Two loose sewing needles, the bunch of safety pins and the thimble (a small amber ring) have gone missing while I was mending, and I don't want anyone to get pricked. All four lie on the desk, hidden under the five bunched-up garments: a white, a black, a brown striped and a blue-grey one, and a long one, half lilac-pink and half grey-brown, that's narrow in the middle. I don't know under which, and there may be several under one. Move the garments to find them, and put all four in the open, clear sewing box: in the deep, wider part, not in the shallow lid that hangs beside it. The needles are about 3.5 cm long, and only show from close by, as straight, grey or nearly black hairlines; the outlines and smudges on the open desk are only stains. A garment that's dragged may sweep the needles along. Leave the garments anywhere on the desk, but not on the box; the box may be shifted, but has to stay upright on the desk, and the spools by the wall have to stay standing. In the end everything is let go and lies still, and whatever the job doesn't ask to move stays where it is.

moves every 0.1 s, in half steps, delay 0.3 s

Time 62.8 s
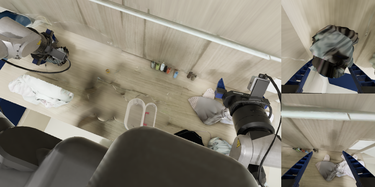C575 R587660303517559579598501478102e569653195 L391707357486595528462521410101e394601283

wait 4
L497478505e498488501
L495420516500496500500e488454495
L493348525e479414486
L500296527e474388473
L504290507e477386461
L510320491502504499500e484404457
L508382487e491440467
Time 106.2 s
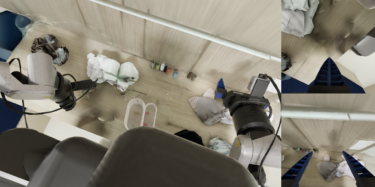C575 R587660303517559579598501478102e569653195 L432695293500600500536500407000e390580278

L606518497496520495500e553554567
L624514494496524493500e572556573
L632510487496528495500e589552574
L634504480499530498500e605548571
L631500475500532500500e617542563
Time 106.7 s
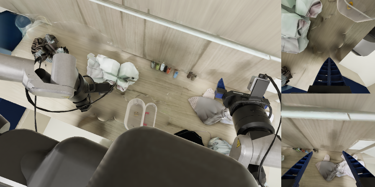C575 R587660303517559579598501478102e569653195 L454699292503600496522495403000e401590289

L620496470503532501500e622532551
L607492468505530503500e619522537
L590490467507528502500e611514525
L572490470507524502500e593506516
L551492477505518503500e572504508
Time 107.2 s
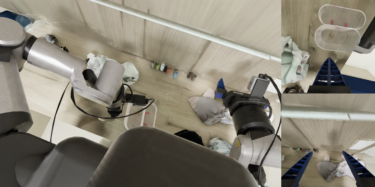C575 R587660303517559579598501478102e569653195 L482699286502600495498495400000e424599303

L531496486503510501500e545502502
L511500494e519500500
L502500499
hold
hold
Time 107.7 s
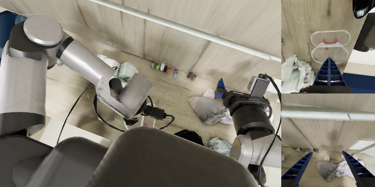C575 R587660303517559579598501478102e569653195 L496697280500600499482499402000e442601306

hold
L504528501e508518498
L507588502e515558489
L499636496e516590478
L487618487e512578477
L488558489e504540486
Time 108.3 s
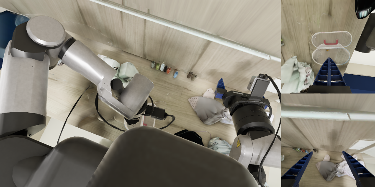C575 R587660303517559579598501478102e569653195 L497701281501600500482500402000e444602306

L496514495
hold
hold
hold
L502502499500500500514
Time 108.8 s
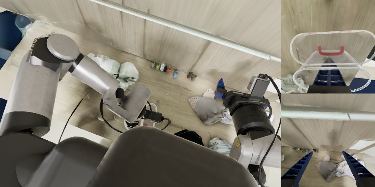C575 R587660303517559579598501478102e569653195 L496719280500600500482499402000e445614303

L500500500500500500509
L500500500500500500506
hold
hold
hold
hold
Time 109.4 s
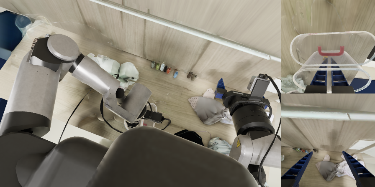C575 R587660303517559579598501478102e569653195 L496719280500600499482499402009e445614303

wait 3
L503472501e500482506
L505410503e493442519
L506362504e489408525
L504380505e489420518
L499442504e494460506
L499486503
hold
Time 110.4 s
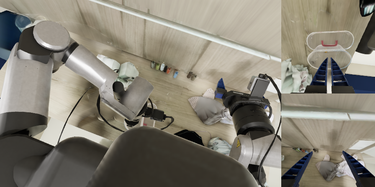C575 R587660303517559579598501478102e569653195 L496701280499600499483499402009e444604306

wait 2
L497500503e500498500
L490502507501500502500e494498500
L479504513497500505500e485496500
L470508518496500506500e475496500
L461510527494498506500e463494497
L449512531492498507500e455492496
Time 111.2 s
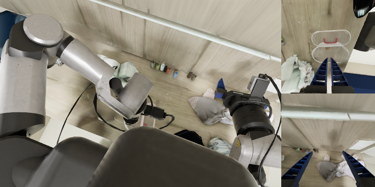C575 R587660303517559579598501478102e569653195 L494697281498600499481499402009e441599306

L442512535491496505500e448490494
L434512536491496505500e443490491
L426512537491496505500e439488488
L419510536489496504500e436486483
L412508539489494504500e433482480
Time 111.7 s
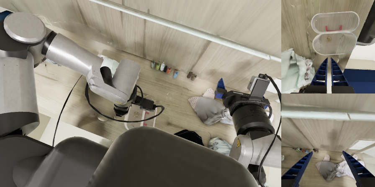C575 R587660303517559579598501478102e569653195 L483699288494600493481492402009e432597305

L408508540490492501500e433480473
L403504539491492499500e431478470
L397502539493492498500e432476465
L395498538495492497500e435472460
L391494535499492496500e438470457
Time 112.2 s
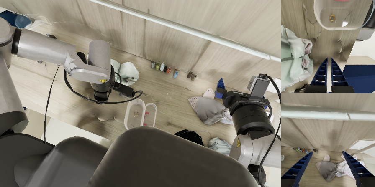C575 R587660303517559579598501478102e569653195 L462700298493598483483482403009e416593300

L389490534500490494500e439468453
L386488530503490495500e444468451
L384484531505490496500e450468449
L385480527508492498500e456468449
L384476525510492497500e460466448
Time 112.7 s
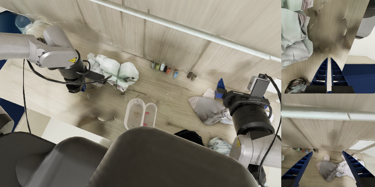C575 R587660303517559579598501478102e569653195 L433698308499598481487481403009e399585288

L388472519510494499500e466466448
L390470517513494500500e471468450
L397470514513496502500e476470453
L404470510511496503500e482474457
L416470508511496503500e486476464
